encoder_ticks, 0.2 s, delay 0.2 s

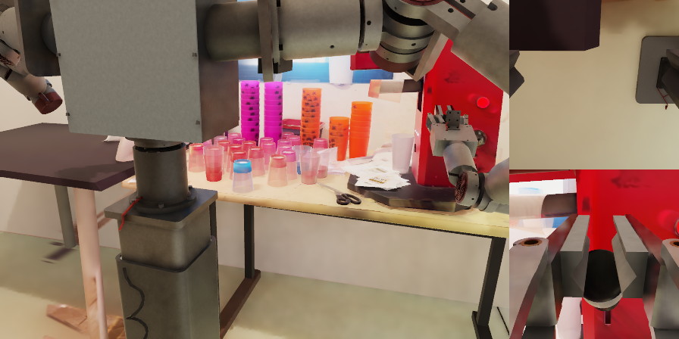R joints 53 -52 -83 -93 54 -46 -8, 410 -536 294, 97 6 25, 7 -100 1, 15. L joints 36 47 -64 -114 -80 130 -69, 308 471 184, -3 1 -100, 0 -100 -1, 82. Camera -682 -428 456, 89 33 -30, 34 -94 -1
2650,1460,1105,985,2658,1529,1962,15,2458,2586,1315,755,1132,3531,1258,82

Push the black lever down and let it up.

2662,1450,1076,1028,2635,1493,1987,14,2458,2586,1315,755,1132,3531,1258,82
